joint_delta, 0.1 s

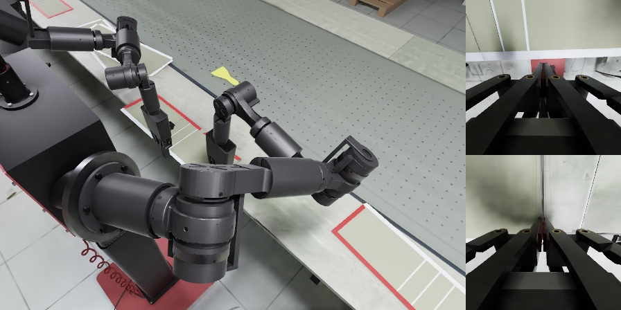R joints -39 59 43 -115 66 97 88, 289 -149 18, 0 9 -100, 0 -100 -9, 2. L joints 13 87 -17 -104 -72 94 -119, 214 57 26, -1 0 -100, -1 -100 0, 0. Camera -74 -587 893, 42 43 -80, 71 -70 0

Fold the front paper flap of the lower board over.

R500499498501498503501498 L511497510506512487509500
